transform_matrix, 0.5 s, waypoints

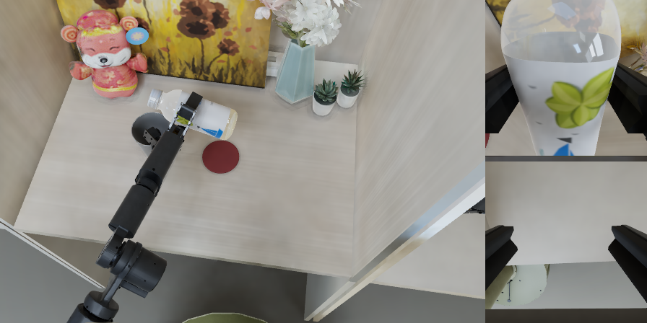R 400 -429 125, 0 0 -100, -4 -100 0, 78. L 553 136 174, 96 -19 -18, 11 -31 94, 63. Camera 71 -38 933, 44 6 -90, 14 -99 0
right matrix: 0.999 -0.044 0.000 0.400 -0.044 -0.999 0.000 -0.429 0.000 0.000 -1.000 0.125; gripper: 0.078
left matrix: 0.239 0.109 0.965 0.553 0.929 -0.315 -0.195 0.136 0.282 0.943 -0.177 0.174; gripper: 0.063

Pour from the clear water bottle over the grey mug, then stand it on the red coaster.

right matrix: 0.999 -0.044 0.001 0.399 -0.044 -0.999 0.000 -0.427 0.001 0.000 -1.000 0.124
left matrix: 0.141 0.188 0.972 0.553 0.984 0.080 -0.158 0.151 -0.107 0.979 -0.174 0.177; gripper: 0.056
